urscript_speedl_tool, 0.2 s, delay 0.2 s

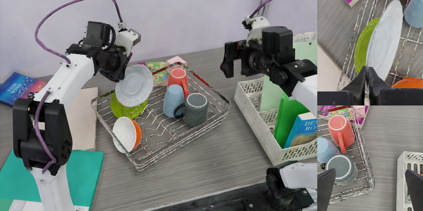R 238 591 752, -31 37 88, 94 0 33, 92. L -116 656 771, 40 64 66, 78 13 -61, 2. Camera 890, 0 72 69, 100 0 0

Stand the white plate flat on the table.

speedl(in_tool([0.000, 0.000, 0.000, 0.00, 0.00, 0.00]), a=5) # right
rq_move(1) # right
speedl(in_tool([-0.014, 0.097, 0.004, -0.01, 0.03, -0.38]), a=5) # left
rq_move(255) # left
